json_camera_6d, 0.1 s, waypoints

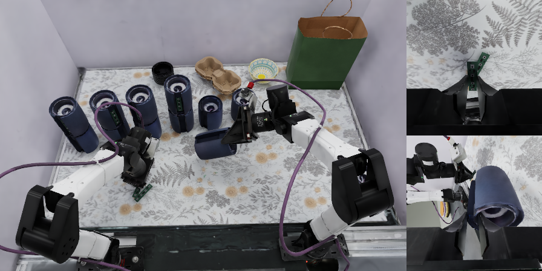R 68 12 893, -92 14 35, 37 13 92, 18. L -209 157 972, 3 32 95, 95 28 -12, 16. Camera 952, -3 -54 -84
{"right": {"position": [0.068, 0.012, 0.893], "rotation": [-0.079, -0.982, 0.169, 0.372, 0.128, 0.920], "gripper": 0.018}, "left": {"position": [-0.209, 0.157, 0.972], "rotation": [0.304, -0.907, 0.292, 0.952, 0.279, -0.123], "gripper": 0.016}}

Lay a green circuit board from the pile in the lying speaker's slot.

{"right": {"position": [0.037, 0.018, 0.897], "rotation": [-0.010, -0.987, 0.163, 0.283, 0.154, 0.947], "gripper": 0.000}, "left": {"position": [-0.211, 0.156, 0.949], "rotation": [-0.092, -0.947, 0.308, 0.993, -0.063, 0.104], "gripper": 0.000}}
